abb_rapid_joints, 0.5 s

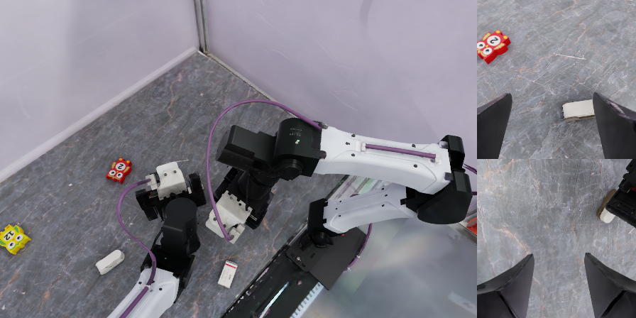R joints 32 60 59 -68 -15 -69, 174 -180 172, 17 41 -90, 95 19 26, 54. L joints -61 111 62 32 -35 -9, 330 -104 124, 88 -41 -24, -43 -90 -1, 84. Camera -1 8 805, 34 -36 -87, -72 -70 1
T_ROB_R: MoveAbsJ [32.1,59.6,59.4,-67.7,-14.6,-68.6], vmax, fine, tool0;
T_ROB_R: g_MoveTo 53.8;
T_ROB_L: MoveAbsJ [-61.2,111.1,61.9,32.4,-35.2,-8.7], vmax, fine, tool0;
T_ROB_L: g_MoveTo 84.3;

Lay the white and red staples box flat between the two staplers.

T_ROB_R: MoveAbsJ [39.5,64.2,50.4,-57.8,-29.1,-64.7], vmax, fine, tool0;
T_ROB_R: g_MoveTo 48.0;
T_ROB_L: MoveAbsJ [-53.4,101.8,59.2,13.5,-18.8,-7.0], vmax, fine, tool0;
T_ROB_L: g_MoveTo 84.9;
